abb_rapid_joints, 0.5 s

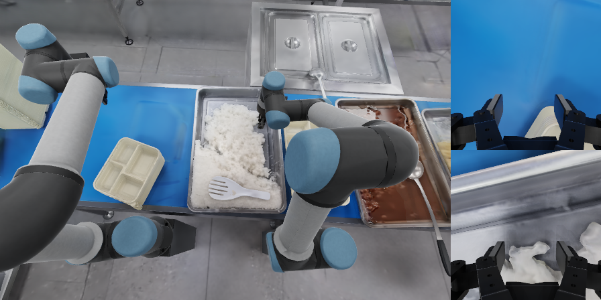R joints -173 -66 111 -136 -90 107, 529 -109 32, 1 0 -100, -99 16 -1, 53. L joints -168 -88 104 -106 -90 1, 453 540 242, 0 0 -100, 18 -98 0, 53. Camera 6 37 944, 37 1 -93, 6 -100 1
T_ROB_R: MoveAbsJ [-173.0,-65.9,111.4,-135.8,-89.9,106.6], vmax, fine, tool0;
T_ROB_R: g_MoveTo 52.8;
T_ROB_L: MoveAbsJ [-168.4,-88.5,104.0,-105.7,-90.0,1.4], vmax, fine, tool0;
T_ROB_L: g_MoveTo 52.8;

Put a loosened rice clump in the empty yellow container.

T_ROB_R: MoveAbsJ [-172.6,-65.2,111.5,-136.4,-89.9,107.0], vmax, fine, tool0;
T_ROB_R: g_MoveTo 12.8;
T_ROB_L: g_MoveTo 52.6;
